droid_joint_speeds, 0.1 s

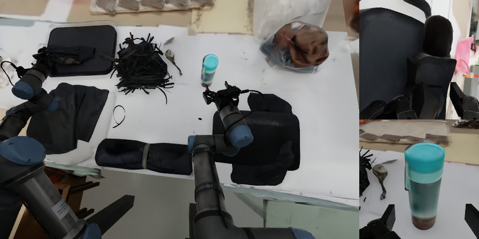R joints -83 -129 -100 24 100 -5, 809 -299 175, 86 27 -43, 30 -96 0, 86. L joints -57 -156 -59 7 73 -82, 940 652 79, 87 20 -46, 45 10 89, 49. Camera 467 -195 870, 22 7 -97, 11 -99 -4

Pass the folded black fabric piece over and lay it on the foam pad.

[0.00, 0.00, 0.00, 0.00, 0.00, 0.00, 0.01, 0.01, 0.13, -0.26, 0.13, 0.01, -0.01, 0.24]
